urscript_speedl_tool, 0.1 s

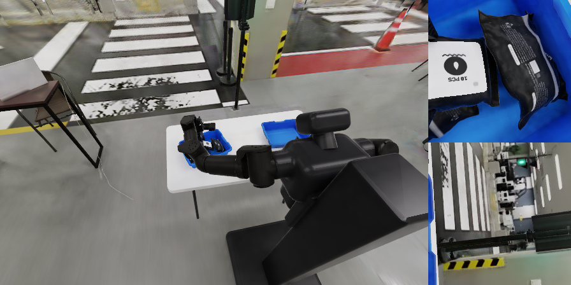R 564 862 834, -27 1 96, 96 11 27, 104. L -79 996 866, 20 97 10, -1 10 -99, 66. Camera 1059, 0 75 67, 100 0 0

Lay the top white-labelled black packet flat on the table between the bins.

speedl(in_tool([0.000, 0.000, 0.000, 0.00, 0.00, 0.00]), a=5) # right
rq_move(0) # right
speedl(in_tool([0.091, 0.030, -0.170, 0.00, -0.01, -0.05]), a=5) # left
rq_move(132) # left
